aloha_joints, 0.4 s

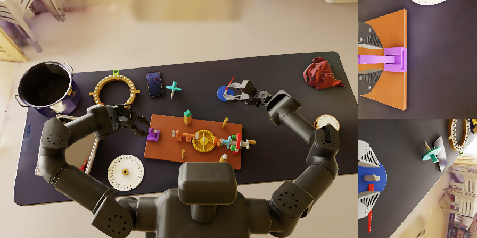R joints -66 -51 88 -75 -53 6 26, 630 -174 111, 49 61 -63, 84 -51 17, 44. L joints -116 59 -145 -101 -136 -3 43, 425 243 94, -7 -50 -86, 99 -13 0, 38. Camera -47 52 1351, 39 2 -92, 1 -100 -2
[-2.020, 1.029, -2.531, -1.757, -2.374, -0.059, 0.754, 0.35, -1.153, -0.891, 1.541, -1.301, -0.920, 0.101, 0.447, 0.41]

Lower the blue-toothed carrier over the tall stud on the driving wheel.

[-2.021, 1.029, -2.531, -1.757, -2.374, -0.059, 0.754, 0.36, -1.148, -0.858, 1.544, -1.261, -0.912, 0.095, 0.455, 0.22]
